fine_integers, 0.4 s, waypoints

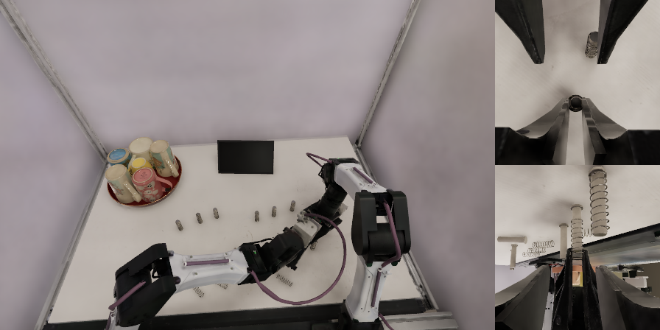R 264 -233 88, -30 36 -88, -77 -64 0, 46. L 227 -196 74, 53 -62 -57, -76 -65 0, 15. Camera -105 -46 859, 66 -1 -75, -5 -100 -3
26436,-23335,8835,-25972,12124,6513,4628,22716,-19601,7382,22577,-10373,11801,1485

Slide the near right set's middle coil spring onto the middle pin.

25702,-23525,9864,-25906,11939,7217,4570,22851,-19446,5973,22762,-10543,11723,1321
